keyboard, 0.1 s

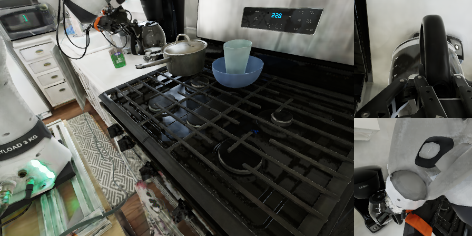R -218 212 918, 34 85 41, -76 -1 65, 29. Camera 367, -8 62 78, 99 13 0

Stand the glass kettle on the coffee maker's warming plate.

> w3 x28
